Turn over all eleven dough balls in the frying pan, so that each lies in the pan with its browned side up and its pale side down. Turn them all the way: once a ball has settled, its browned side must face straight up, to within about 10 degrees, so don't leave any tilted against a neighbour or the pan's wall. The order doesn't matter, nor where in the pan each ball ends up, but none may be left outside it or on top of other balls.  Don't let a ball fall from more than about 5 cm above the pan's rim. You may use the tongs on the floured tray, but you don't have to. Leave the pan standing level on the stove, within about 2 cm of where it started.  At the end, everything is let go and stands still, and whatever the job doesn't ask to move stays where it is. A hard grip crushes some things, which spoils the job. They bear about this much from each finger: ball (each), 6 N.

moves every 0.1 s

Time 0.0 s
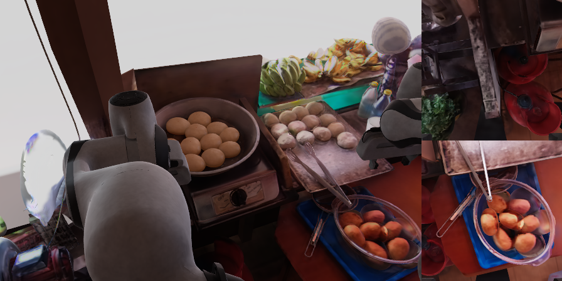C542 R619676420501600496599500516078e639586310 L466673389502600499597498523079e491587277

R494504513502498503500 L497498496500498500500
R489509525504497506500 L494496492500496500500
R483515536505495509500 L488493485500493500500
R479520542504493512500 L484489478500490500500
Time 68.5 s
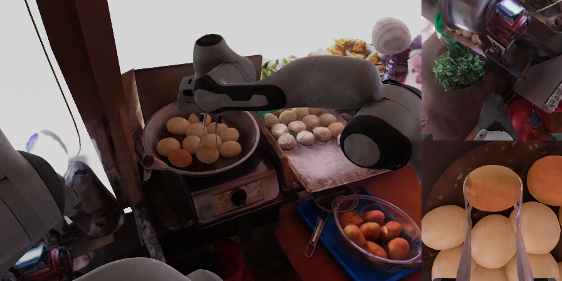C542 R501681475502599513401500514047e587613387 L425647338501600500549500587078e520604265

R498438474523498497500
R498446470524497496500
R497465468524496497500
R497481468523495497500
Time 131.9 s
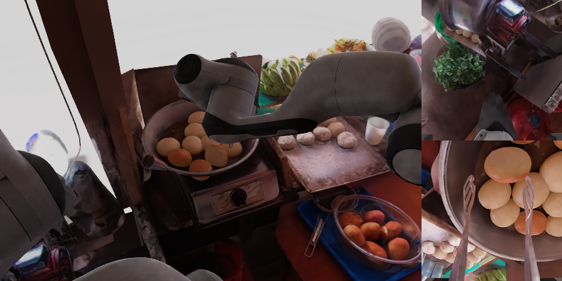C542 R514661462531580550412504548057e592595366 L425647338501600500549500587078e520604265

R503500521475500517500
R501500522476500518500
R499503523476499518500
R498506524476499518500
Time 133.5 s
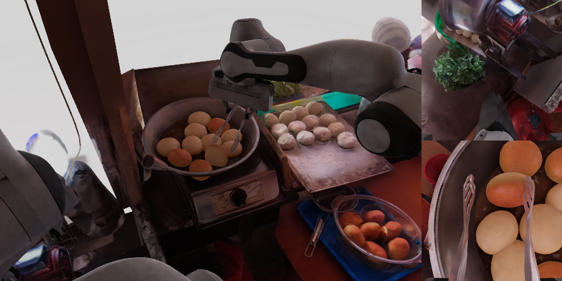C542 R523680477496598481412505547057e595610391 L425647338501600500549500587078e520604265

R491499508493501510500
R492499508493500510500
R492498508494500509500
R492495508495501509500
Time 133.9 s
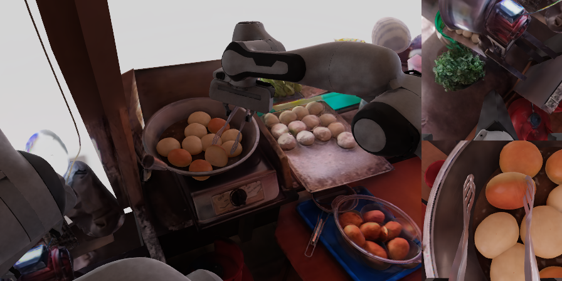C542 R523683478493597477412505547057e595612393 L425647338501600500549500587078e520604265

R491492507496501508500
R491490506497501507500
R491489506498501507500
R492490506498501507500
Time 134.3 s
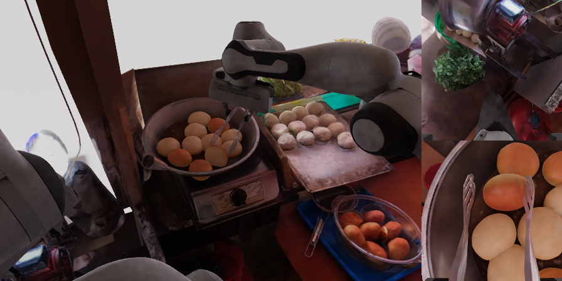C542 R522682478491596475412504547057e595613394 L425647338501600500549500587078e520604265

R494492505498501506500
R497495504499500504500
R499499502
R499501500
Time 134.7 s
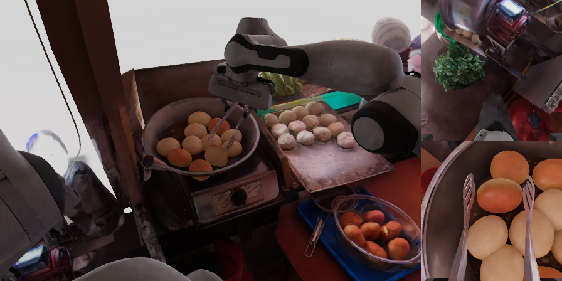C542 R521680480486595474412500547057e596613396 L425647338501600500549500587078e520604265

R498501499
R499501499
R499500499
hold
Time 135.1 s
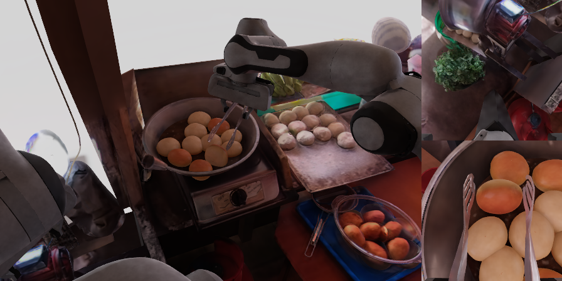C542 R521681479486595473412500547057e596614396 L425647338501600500549500587078e520604265

hold
R499496499505501497500
R498492499509501495500
R497492498513501493500
R499492496515501490500
R501504492512502491500
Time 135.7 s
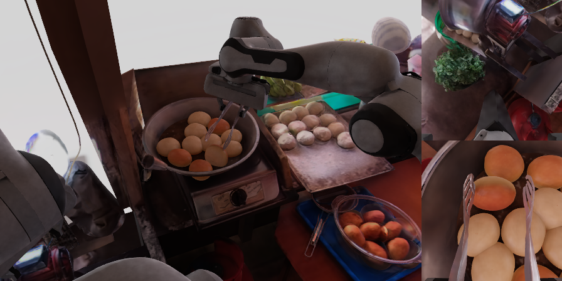C542 R518680480488597480411499546057e594613394 L425647338501600500549500587078e520604265

R503515489508502493500
R506525488505502495500
R508530488504502495500
R508527490504502496500
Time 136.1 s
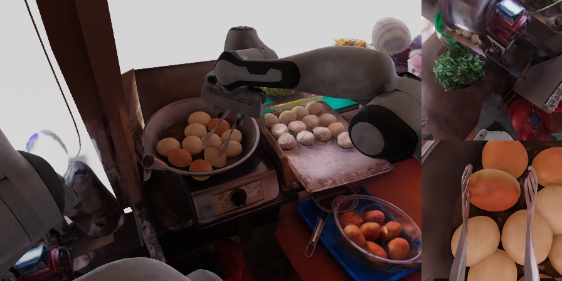C542 R516687477491598484411499546056e593612392 L425647338501600500549500587078e520604265

R507522490504502496500
R506513492504501496500
R506507494504501496500
R506502496504501497500
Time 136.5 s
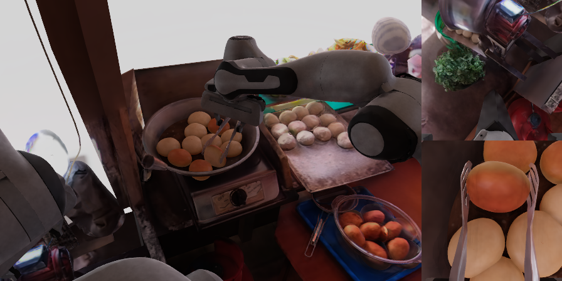C542 R516691476491598484411500546056e593612392 L425647338501600500549500587078e520604265

R506500497504501497500
R507499497504501497500
R507499497504501497500
R507499497504501497495
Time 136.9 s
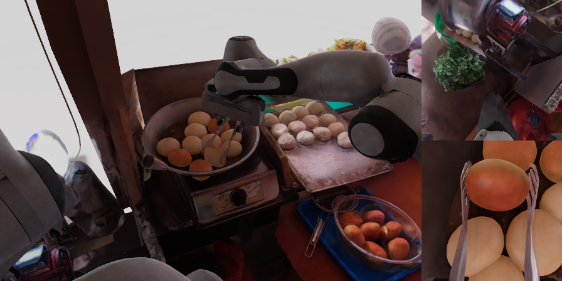C542 R516692476491598484411499546056e593612392 L425647338501600500549500587078e520604265

R506499496503502497495
R505498495502501497495
R504499496501501498495
R503500498501500499495
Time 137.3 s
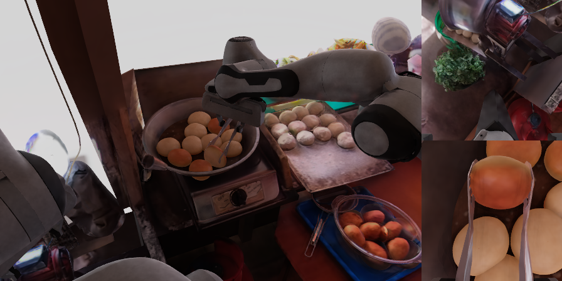C542 R517691475494599487412500547048e593610390 L425647338501600500549500587078e520604265

R502501500500500500495
R501501502500500500495
R500501502500500500495
R498484499505500497509
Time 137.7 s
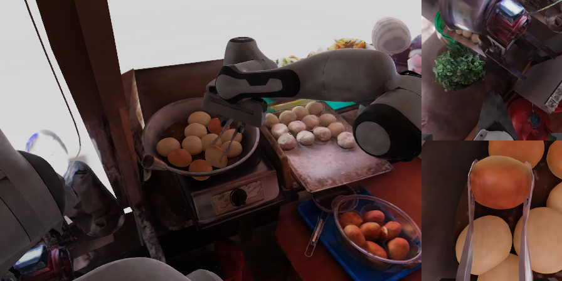C542 R518691475494599488412501548048e593609389 L425647338501600500549500587078e520604265

R496467497510500495500
R492447493516499492500
R489433488519499490500
R481439492521495490500
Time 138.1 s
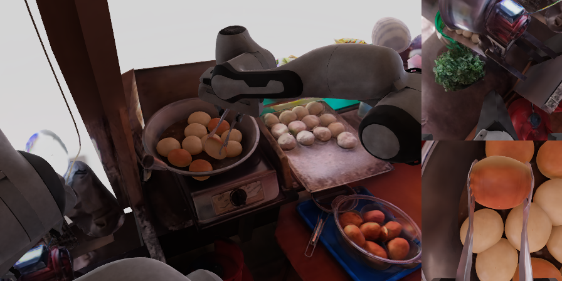C542 R515677474503600505411500546048e593605384 L425647338501600500549500587078e520604265

R475451497520492490500
R468472507517488491500
R462487518516486492500
R467497522511489494500
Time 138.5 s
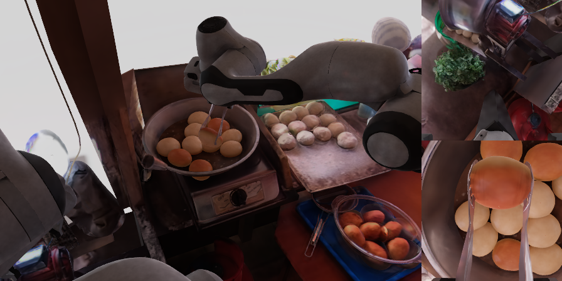C542 R508665473509596525407500536048e590603378 L425647338501600500549500587078e520604265

R462501528512487495500
R457501531514484495500
R464501527511486496500
R461500525512485496500
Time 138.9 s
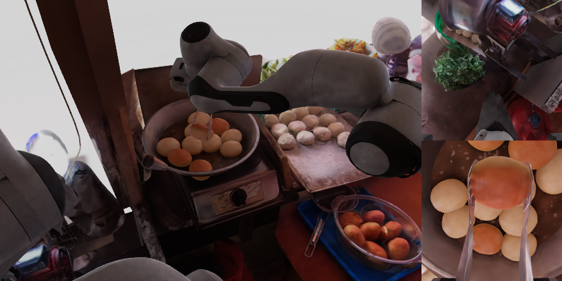C542 R499665478509593537403499526048e585608380 L425647338501600500549500587078e520604265

R458498526514483496500
R455497528517480496500
R453498528518479497500
R453499528518479498500
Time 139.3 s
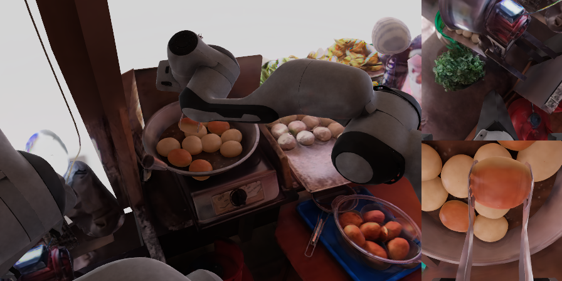C542 R487663484502584554400499506048e580615382 L425647338501600500549500587078e520604265

R455500528519479498500
R460505525520481499500
R465509522521482500500
R476523511523487501500
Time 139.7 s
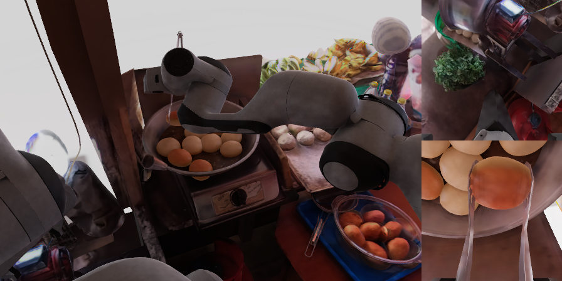C542 R475663489489571570401499485048e576621382 L425647338501600500549500587078e520604265

R485535502524491502500
R494532497516496502500
R500536490516499502500
R504534487518500503500
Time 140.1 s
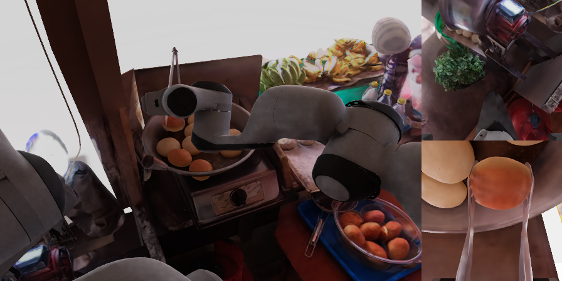C542 R473673487483554582402501479048e572622379 L425647338501600500549500587078e520604265

R504525490515501503500
R504528487514501503500
R502527486516501503500
R501524488515500503500
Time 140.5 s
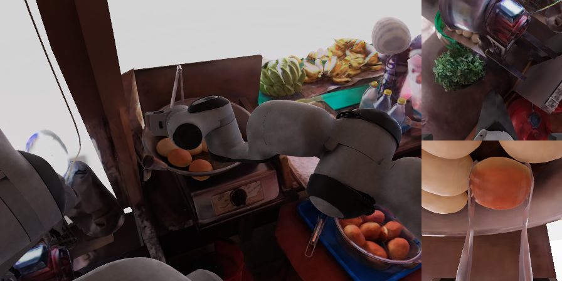C542 R475680483482540590402500480048e568623371 L425647338501600500549500587078e520604265

R500522489513500502500
R498515494508500501514
R497509499505500500506
R497505502
